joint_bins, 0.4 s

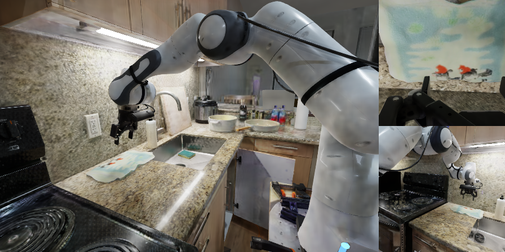R joints -12 44 3 -78 3 137 -13, 790 -127 129, 25 1 -97, -5 100 0, 88. Camera 167 438 392, 41 -88 -24, -91 -42 -2

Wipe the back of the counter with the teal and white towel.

done
